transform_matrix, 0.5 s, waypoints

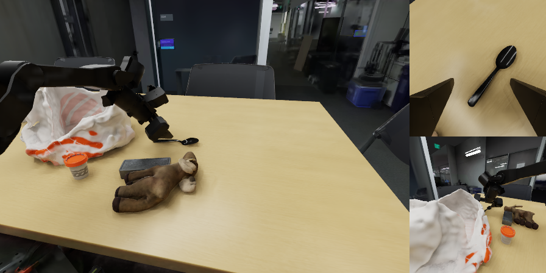R 585 160 55, 65 -13 -75, -39 -90 -19, 86. Camera 170 -320 339, 71 54 -45, 60 -80 -2
matrix: 0.649 -0.390 0.653 0.585 -0.412 -0.902 -0.129 0.160 0.639 -0.185 -0.746 0.055; gripper: 0.086

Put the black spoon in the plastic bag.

matrix: 0.643 -0.400 0.653 0.595 -0.423 -0.896 -0.133 0.152 0.639 -0.190 -0.745 0.032; gripper: 0.040
